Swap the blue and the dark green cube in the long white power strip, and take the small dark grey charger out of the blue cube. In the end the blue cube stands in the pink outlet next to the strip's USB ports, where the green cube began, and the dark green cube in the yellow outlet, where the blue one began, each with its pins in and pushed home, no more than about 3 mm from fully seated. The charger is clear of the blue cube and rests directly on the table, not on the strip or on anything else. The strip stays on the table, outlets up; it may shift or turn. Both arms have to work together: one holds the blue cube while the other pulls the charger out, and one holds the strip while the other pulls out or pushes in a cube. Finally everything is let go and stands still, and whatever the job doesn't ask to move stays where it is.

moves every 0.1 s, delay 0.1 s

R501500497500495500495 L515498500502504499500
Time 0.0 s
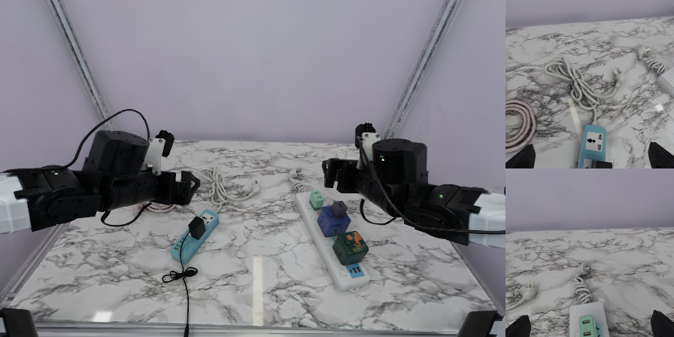C540 R559592363484535593599512512091 L462596352536555575593483467090

R501501493501490500495 L530496499505508498500
R502500490501485499500 L544493500507511496500
R502495491503486500500 L543489501508511496500
R502491491505484500495 L545485502509511495495
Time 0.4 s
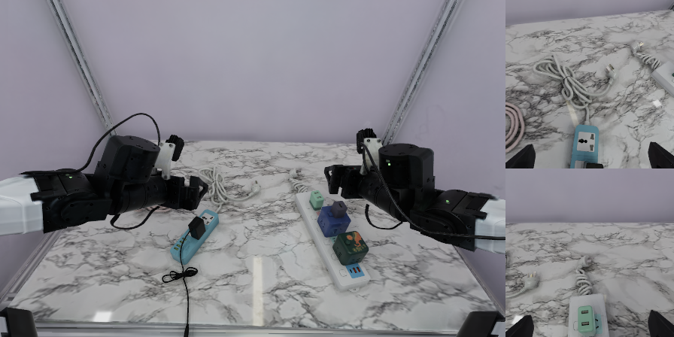C540 R561594361476537590597512520086 L470599351541556572591484461090

R503493489505483500495 L547482502510512494495
R506495488505481500500 L554480501511514493500
R504491490506483501500 L548477502511512493500
R504490489507482500495 L549475502511513492500
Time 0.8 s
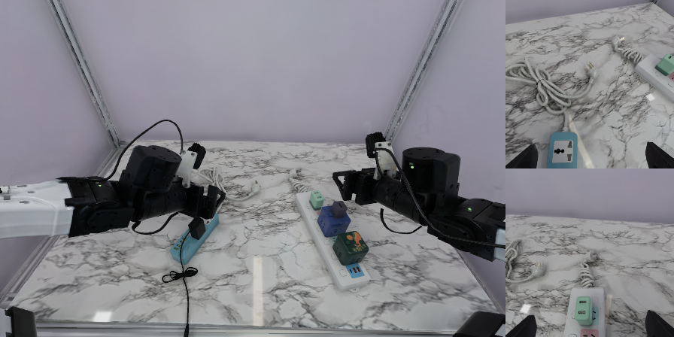C540 R565595358465536587594513532082 L481603349549554569586485451086

R504493488507480500495 L551475502511513492500
R508494486508478500500 L557478501511515492500
R505493488507481500500 L549479501510513493500
R503493487508480500495 L548481500510513493494
